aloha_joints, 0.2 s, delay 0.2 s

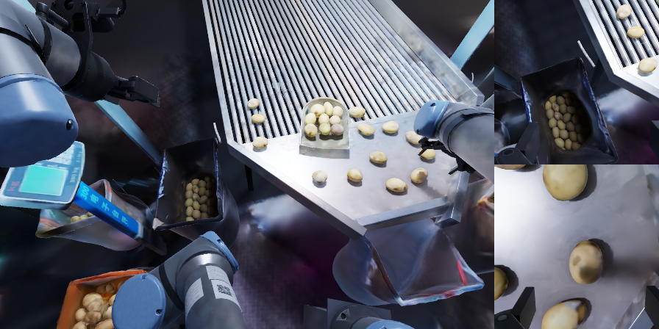R joints -100 -105 -110 -55 90 27, 499 -471 102, 0 0 -100, -61 -79 0, 88. L joints -45 -53 -111 -85 70 41, 370 306 418, 46 -2 -89, -1 -100 2, 88. Camera 67 -1 755, 47 14 -87, 16 -98 -7
[-0.786, -0.933, -1.945, -1.490, 1.227, 0.709, 1.00, -1.742, -1.825, -1.917, -0.968, 1.575, 0.472, 1.00]

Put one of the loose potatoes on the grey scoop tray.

[-0.786, -0.933, -1.945, -1.490, 1.227, 0.709, 1.00, -1.744, -1.888, -1.952, -0.869, 1.576, 0.472, 1.00]
